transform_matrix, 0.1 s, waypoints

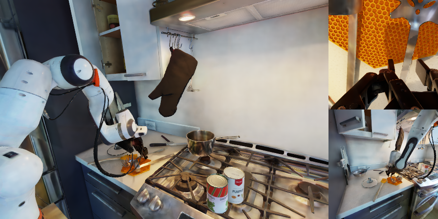R 619 150 26, 30 -6 -95, 18 98 -1, 38. Camera -4 -560 562, 75 61 -25, 61 -78 -8
matrix: -0.936 0.179 0.303 0.619 0.168 0.984 -0.062 0.150 -0.309 -0.007 -0.951 0.026; gripper: 0.038

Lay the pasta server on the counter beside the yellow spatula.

matrix: -0.933 0.196 0.302 0.617 0.186 0.981 -0.063 0.150 -0.308 -0.002 -0.951 0.028
